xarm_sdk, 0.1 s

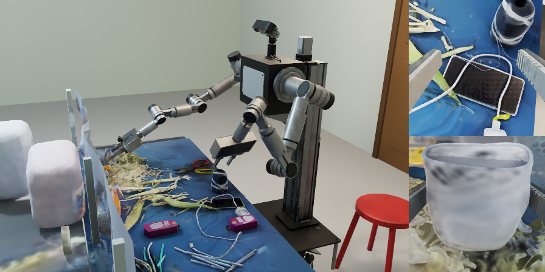R 755 -192 76, 84 -8 -54, -10 -99 -1, 73. L 376 320 187, 10 -58 -81, -99 -17 0, 59. Camera 945 1678 845, -32 -88 -34, -94 34 0
right.set_servo_cartesian([755.4, -191.6, 75.9, -179.0, -57.5, -6.8])
right.set_gripper_position(671)
left.set_servo_cartesian([376.2, 319.5, 187.4, 179.9, -36.0, -80.3])
left.set_gripper_position(545)

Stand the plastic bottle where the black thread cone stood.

right.set_servo_cartesian([755.1, -190.8, 85.1, -179.3, -57.5, -5.6])
right.set_gripper_position(295)
left.set_servo_cartesian([376.2, 319.5, 187.5, 180.0, -36.0, -80.3])
left.set_gripper_position(550)
